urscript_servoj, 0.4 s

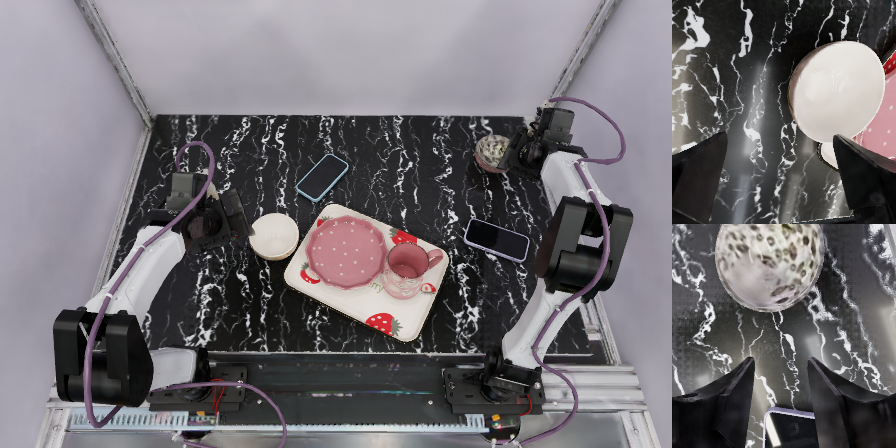R joints -14 111 86 -23 -5 12, 489 -401 119, 67 -7 -74, -33 -92 -20, 44. L joints -5 73 50 -33 6 -24, 296 252 118, 54 -15 -83, 22 -93 30, 88. Camera -162 18 959, 50 0 -86, 1 -100 0
servoj([-0.2440, 1.9428, 1.4939, -0.4071, -0.0835, 0.2040]) # right
rq_move(128) # right
servoj([-0.0943, 1.2809, 0.8731, -0.5840, 0.1036, -0.4196]) # left
rq_move(0) # left

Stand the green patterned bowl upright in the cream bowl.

servoj([-0.2958, 2.1852, 1.8096, -0.4481, -0.1903, 0.0870]) # right
rq_move(130) # right
